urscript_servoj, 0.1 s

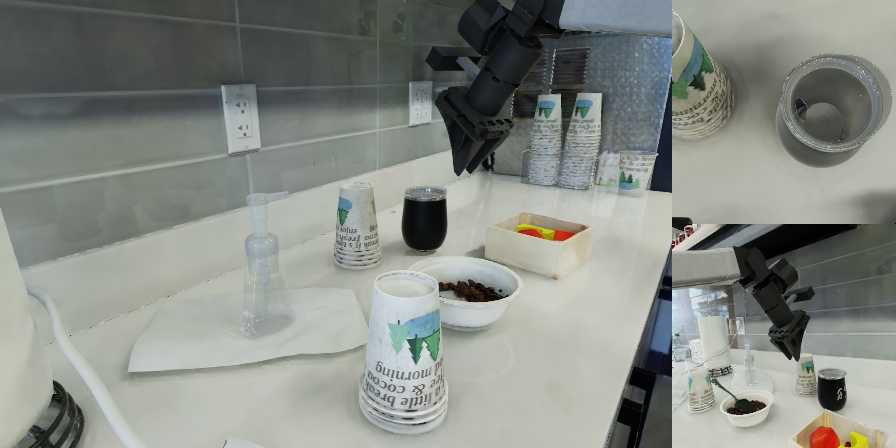R joints -4 117 128 -64 -1 -2, 482 -34 185, 61 -2 -79, -4 -100 0, 26. Camera 72 540 315, 76 -57 -31, -61 -79 -3
servoj([-0.0768, 2.0407, 2.2362, -1.1090, -0.0251, -0.0274])
rq_move(165)

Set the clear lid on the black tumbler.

halt
